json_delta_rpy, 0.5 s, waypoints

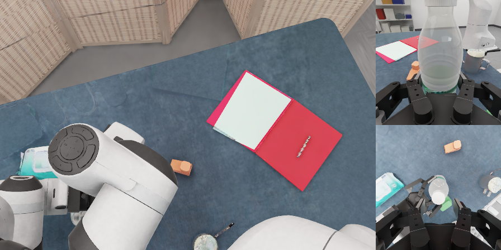R 292 118 298, 0 0 -100, -72 -70 0, 50. L 291 123 132, -17 -92 -34, -98 18 0, 56. Camera 154 0 1050, 30 -7 -95, -24 -97 0

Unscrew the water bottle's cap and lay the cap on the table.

{"right": {"position": {"x": -0.5, "y": 3.0, "z": -45.8}, "rotation": {"roll": 0.0, "pitch": -0.1, "yaw": 0.1}}, "left": {"position": {"x": 0.5, "y": 0.3, "z": -24.2}, "rotation": {"roll": 0.0, "pitch": -0.1, "yaw": 0.1}, "grip": 0.20}}
